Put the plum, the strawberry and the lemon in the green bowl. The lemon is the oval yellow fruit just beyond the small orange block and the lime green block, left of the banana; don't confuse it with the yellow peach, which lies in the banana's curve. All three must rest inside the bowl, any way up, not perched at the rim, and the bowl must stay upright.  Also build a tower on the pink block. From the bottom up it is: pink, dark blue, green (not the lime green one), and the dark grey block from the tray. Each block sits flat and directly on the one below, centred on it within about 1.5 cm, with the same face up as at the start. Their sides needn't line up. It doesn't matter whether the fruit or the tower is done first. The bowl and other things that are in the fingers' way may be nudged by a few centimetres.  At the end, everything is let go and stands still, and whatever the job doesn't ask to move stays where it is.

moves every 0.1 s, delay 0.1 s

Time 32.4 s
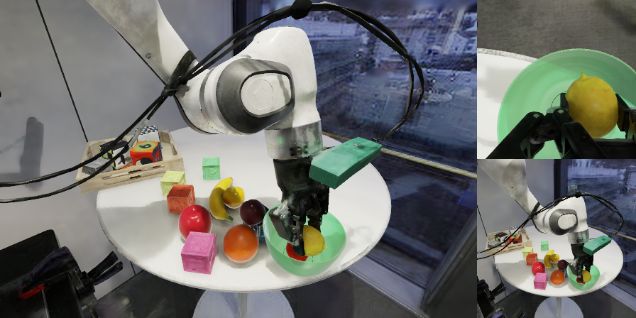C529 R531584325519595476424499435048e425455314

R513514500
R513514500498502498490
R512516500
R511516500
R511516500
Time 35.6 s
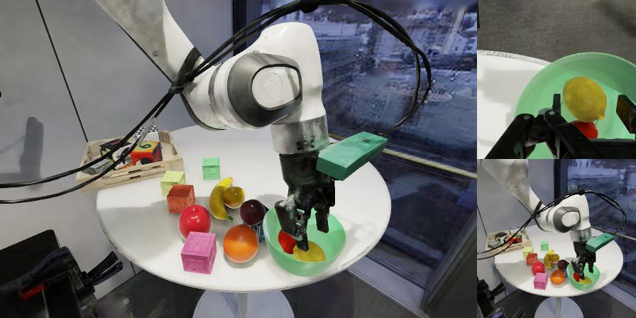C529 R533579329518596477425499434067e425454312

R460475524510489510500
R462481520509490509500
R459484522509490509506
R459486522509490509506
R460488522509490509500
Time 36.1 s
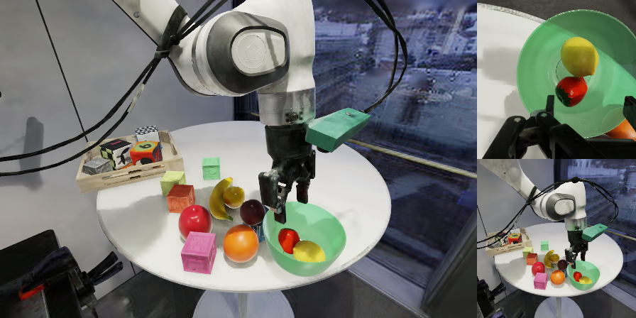C529 R522572337510599487432498427078e419449308

R469491515507492507500
R472494512507493506500
R474497511507493506500
R475498511506494506500
R480498508505495504500
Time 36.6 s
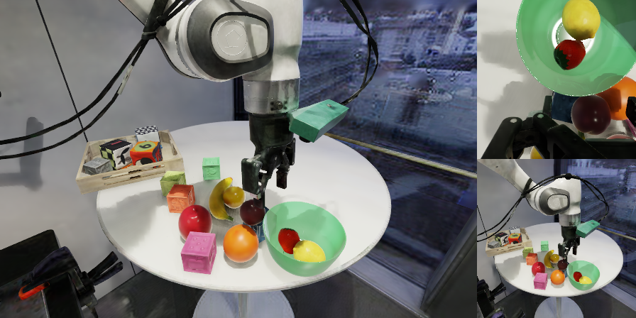C529 R514569343505600493437498422078e415447306

R483500507505496504500
R484501506505496504500
R486502504505496503500
R488502502504497503500
R489502502504497502500
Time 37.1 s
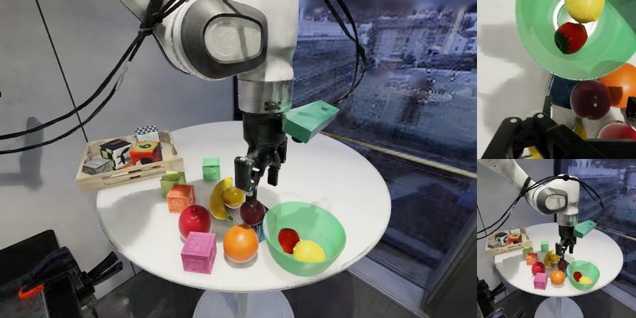C529 R511570345502600495440497420078e414446306

R490504502504497502500
R491507502503498501500
R492509501503498501500
R494507501503498501500
R496506502503498500500
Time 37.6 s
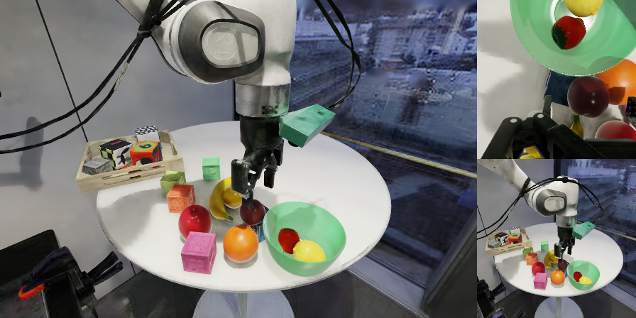C529 R509571345500600495440496420078e414446306

R497504502504498500500
R498504502504498500500
R498504502504498500500
R498503502504498500500
R498503502503499500500
R499502501
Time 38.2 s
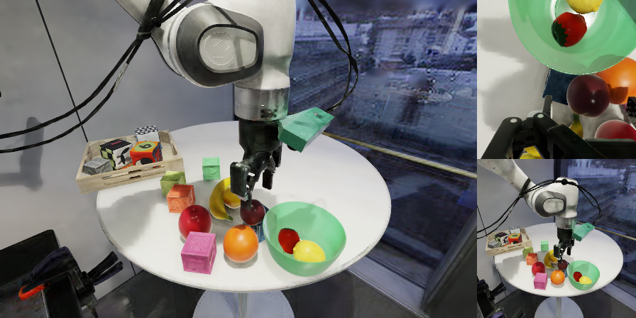C529 R508572346500600498441498419078e414446306

hold
hold
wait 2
R498501500
R497504500
R496507499
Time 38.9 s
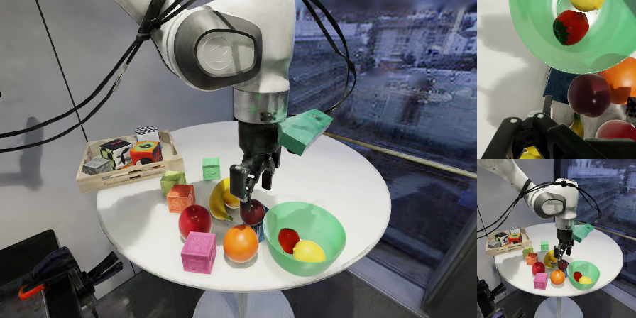C529 R508573346500600499442499419078e414446306

R495508499
R495509500
R497510501
R498511501
R500511501
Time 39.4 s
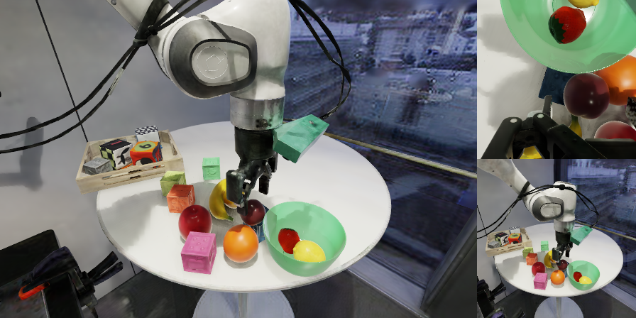C529 R506576345500600499442499419078e414446306

R501513501
R501514502
R502515502
R502515502
R502514502
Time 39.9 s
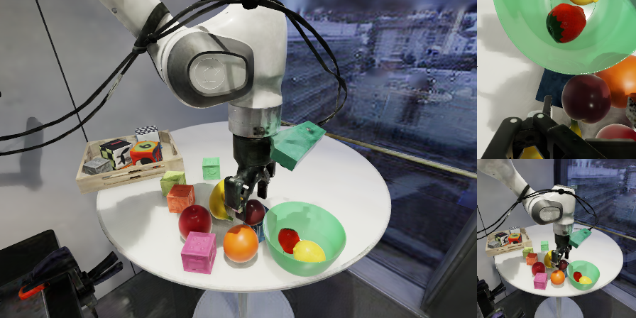C529 R506579345500600499441499419078e415447306

R502511502
R502508502
R502506502
R502505502
R502504502
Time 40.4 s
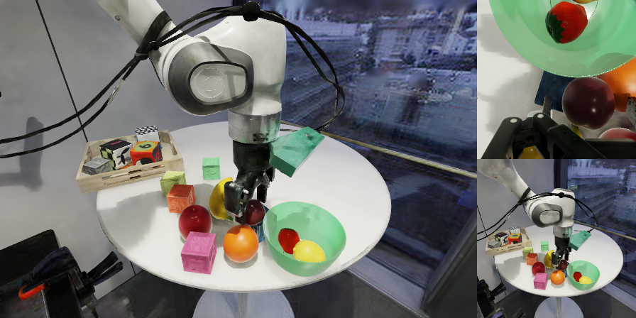C529 R506581345500600499442499419078e416448307

R503503501
R503501501
R503500501
R503499501
R503499501
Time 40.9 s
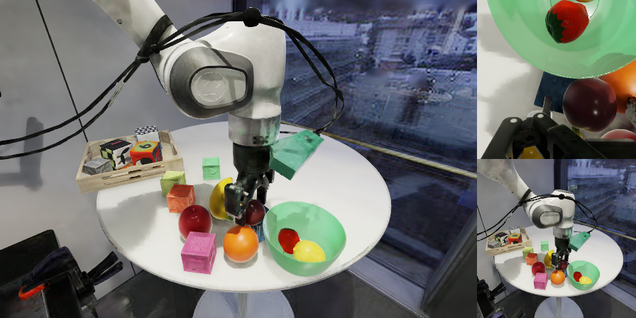C529 R506582345500600499442499419078e417448307

R502499501
hold
hold
hold
hold
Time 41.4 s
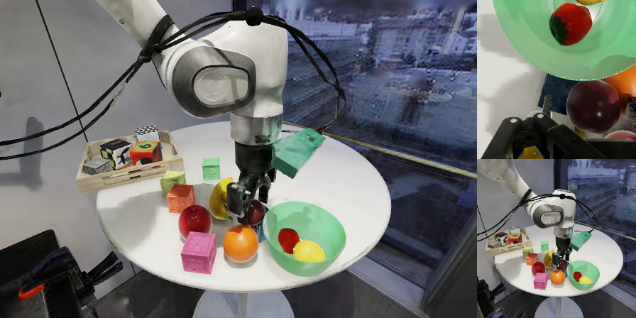C529 R507582346500600499442499419078e417448308

hold
hold
hold
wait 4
R499500499501500500460
R499500499501500500460
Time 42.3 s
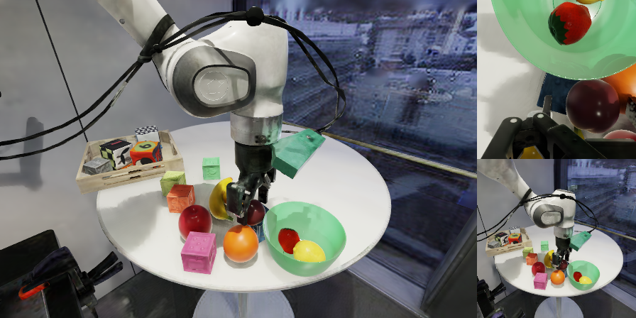C529 R506582346500600499441499419074e417448308

R499500499501500500460
R499500499500499499460
R499500500500499499460
R499500500500500499460
R499500500500500499460
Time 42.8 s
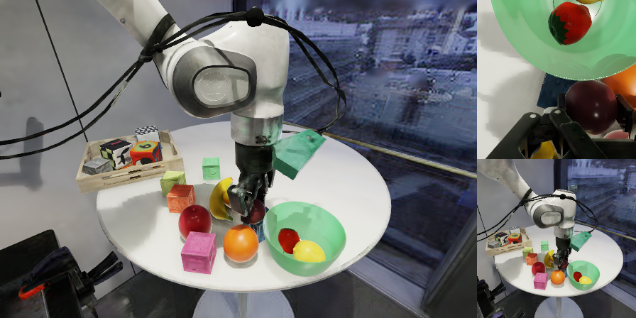C529 R506582346500600500442499419052e417448307

R499500499500500499460
hold
hold
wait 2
R500483499
R501466499
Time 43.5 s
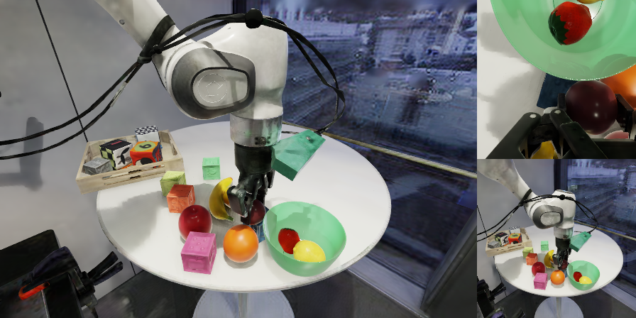C529 R507582346500600500442500419052e416448307

R504459497
R505458495
R508466492499501501490
R512474491498502502490
R515483490498502502490
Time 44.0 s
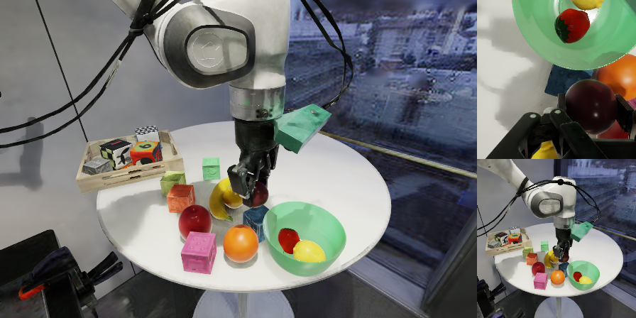C529 R508569346502600502441503419052e412445304

R517488490497501502490
R522492489497501502490
R526495489498501502490
R536502486498501502490
R543508484498502503490
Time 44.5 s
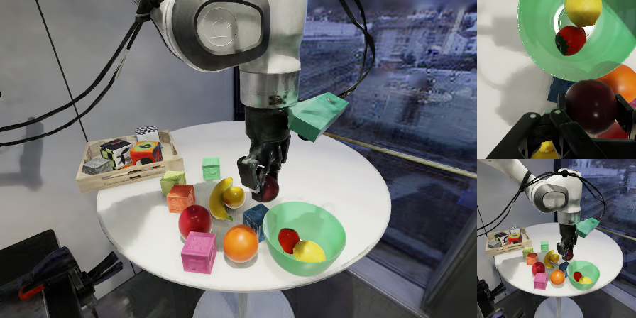C529 R514565342503600502440503420052e414446303

R545516484498502503490
R545521487498502503490
R539525491499502503490
R533526495499502503490
R527527497500502503490
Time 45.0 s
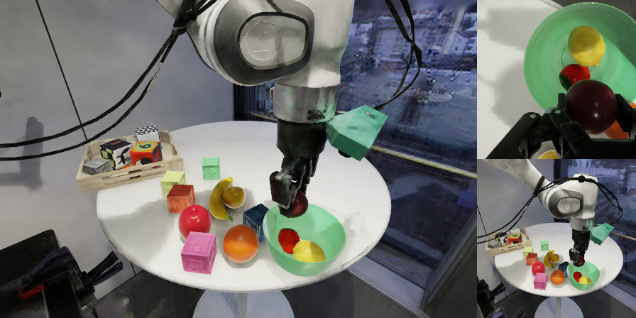C529 R526571336502600500437501422052e422451305

R524527499
R519521500
R516520502
R514518503
R512517503
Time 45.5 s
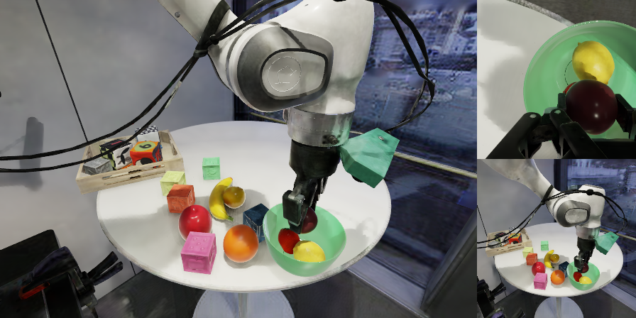C529 R529578335501600499436500423052e428455307

R511516503
R511515503
R510515503
R510514503
R510514503
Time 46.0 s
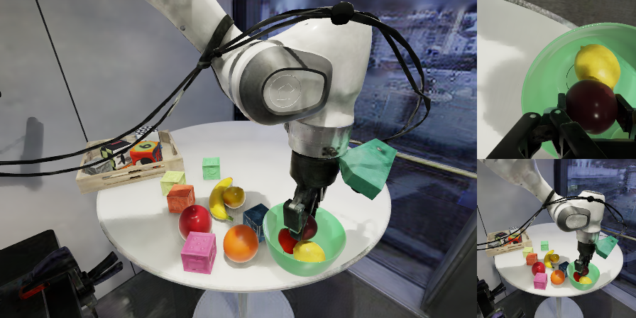C529 R530582335501600499436500423052e430457308

R510514503
R510513503
R510513502
R509513502
R509513501
R509513501
R508513500
R507513500
R506512499
